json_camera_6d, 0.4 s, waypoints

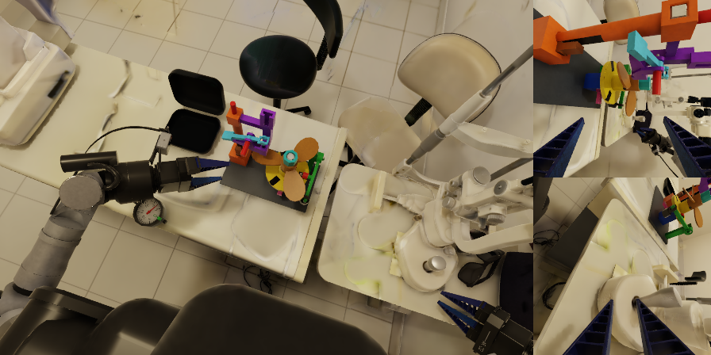R 417 289 636, -62 -33 72, -4 -90 -44, 31. L -109 -15 655, 90 -18 40, 33 -31 -89, 103. Camera 786, 0 -33 -94
{"right": {"position": [0.417, 0.289, 0.636], "rotation": [-0.787, 0.298, -0.540, -0.038, -0.897, -0.440], "gripper": 0.031}, "left": {"position": [-0.109, -0.015, 0.655], "rotation": [-0.280, -0.934, 0.222, 0.333, -0.312, -0.890], "gripper": 0.103}}

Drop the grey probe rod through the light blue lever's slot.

{"right": {"position": [0.509, 0.329, 0.650], "rotation": [-0.873, -0.077, -0.482, 0.104, -0.994, -0.029], "gripper": 0.032}, "left": {"position": [-0.109, -0.015, 0.655], "rotation": [-0.280, -0.934, 0.222, 0.333, -0.312, -0.890], "gripper": 0.103}}
